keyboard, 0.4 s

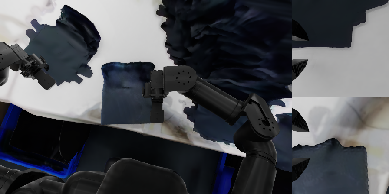R 36 962 241, 0 99 11, -100 0 0, 50. L -465 959 347, -17 97 15, -70 0 -72, 36. Camera 992, 0 97 23, 100 0 0

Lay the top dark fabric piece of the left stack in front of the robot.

R> f4 x1 L> f4
